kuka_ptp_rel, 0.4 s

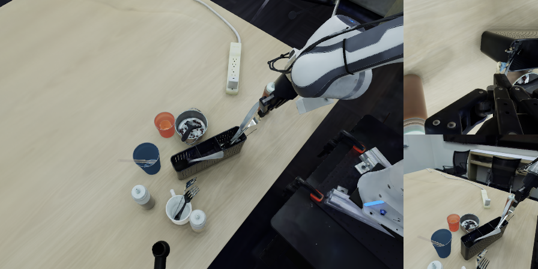R joints 20 -9 -6 -157 49 158 -18, 420 119 179, 18 35 -92, 21 90 38, 2. Camera 237 549 894, 33 -30 -90, -69 -73 -1

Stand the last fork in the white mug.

PTP_REL {A1 -6.84, A2 -9.47, A3 6.40, A4 3.90, A5 -13.71, A6 -12.04, A7 15.29}
GRIP(0.0)
